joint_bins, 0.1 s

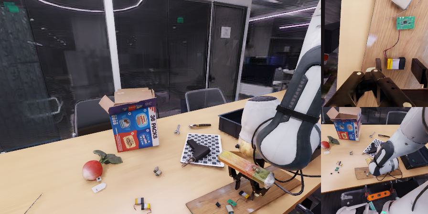R joints 7 6 -4 -166 -5 172 90, 336 19 35, -1 0 -100, 99 12 -1, 52. Camera 106 480 506, 83 -46 -32, -49 -87 -2

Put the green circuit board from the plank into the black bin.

128 130 128 128 128 129 128 151
